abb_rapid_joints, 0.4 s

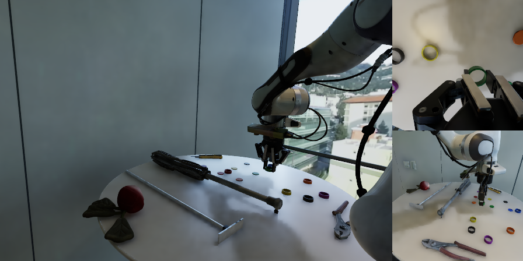R joints -26 -4 -9 -128 -2 127 54, 434 -301 71, 3 -3 -100, 100 4 3, 33. Camera 18 470 347, 74 -66 -16, -66 -75 4
MoveAbsJ [-25.8,-4.2,-8.7,-128.0,-2.2,127.3,53.7], vmax, fine, tool0;
g_MoveTo 32.5;

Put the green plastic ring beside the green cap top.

MoveAbsJ [-28.5,20.0,-9.3,-97.4,2.5,117.8,47.6], vmax, fine, tool0;
g_MoveTo 0.3;
